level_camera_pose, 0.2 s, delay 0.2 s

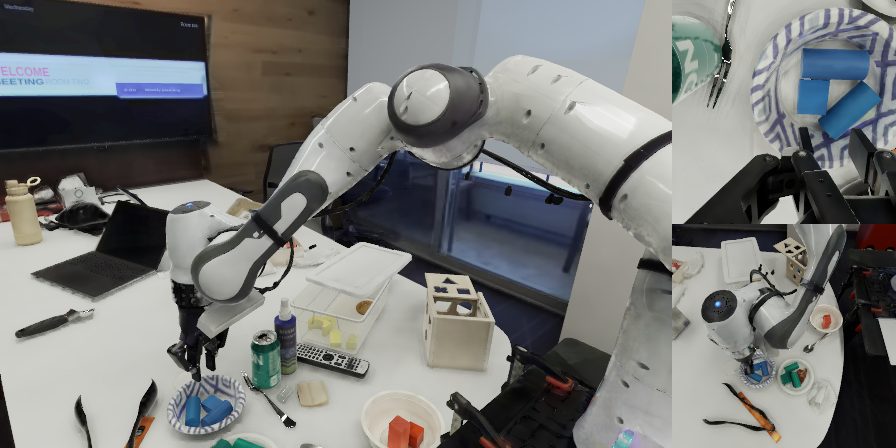R -253 550 666, -1 100 1, -51 0 -86, 33. Camera 649, 1 33 94, 100 -2 0
R437637417499600501449500414033

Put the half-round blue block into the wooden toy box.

R440634415500600499449500414033
